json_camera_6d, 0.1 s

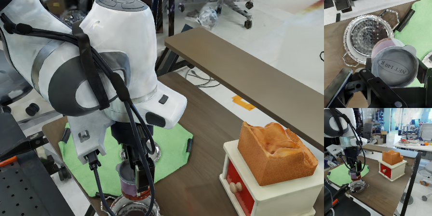R -50 129 663, 0 78 63, -37 -58 73, 66. Camera 614, 0 -77 -64
{"arm": {"position": [-0.050, 0.129, 0.663], "rotation": [-0.929, 0.232, -0.288, -0.370, -0.581, 0.725], "gripper": 0.066}}

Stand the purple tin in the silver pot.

{"arm": {"position": [-0.052, 0.130, 0.654], "rotation": [-0.925, 0.240, -0.295, -0.380, -0.593, 0.710], "gripper": 0.025}}
